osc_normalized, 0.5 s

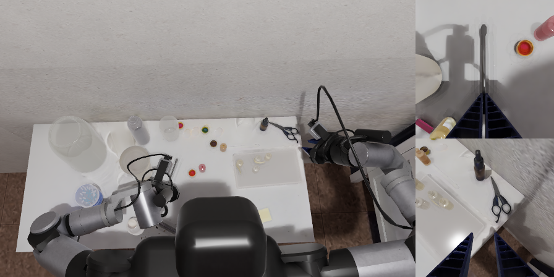R 405 -357 113, 43 43 -80, 71 -71 0, 33. L 294 136 34, 40 -13 -91, -32 -95 0, 6. Camera 42 -5 1254, 33 -1 -94, -4 -100 0

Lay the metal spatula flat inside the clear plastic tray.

[0.000, 0.000, 0.000, 0.000, 0.000, 0.000, 0.34, -0.004, -0.002, 0.064, -0.003, 0.001, -0.001, 1.00]
